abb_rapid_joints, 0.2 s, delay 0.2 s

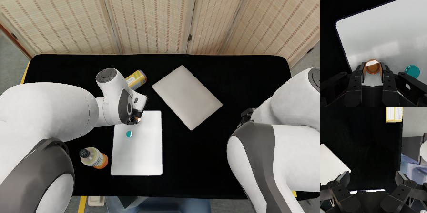R joints 0 -41 0 -155 1 113 45, 325 -247 297, -1 1 -100, -100 1 1, 85. L joints -12 22 -1 -132 -21 152 67, 498 115 29, -5 -17 -98, -96 28 0, 26. Camera 183 -19 852, 41 3 -91, 3 -100 -2
T_ROB_R: MoveAbsJ [-0.3,-41.4,0.2,-154.6,1.1,112.7,45.0], vmax, fine, tool0;
T_ROB_R: g_MoveTo 84.9;
T_ROB_L: MoveAbsJ [-12.2,22.3,-1.4,-132.3,-20.7,152.3,66.7], vmax, fine, tool0;
T_ROB_L: g_MoveTo 26.4;

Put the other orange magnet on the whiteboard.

T_ROB_L: MoveAbsJ [-12.2,22.0,-1.2,-132.6,-20.5,152.2,66.7], vmax, fine, tool0;
T_ROB_L: g_MoveTo 0.1;
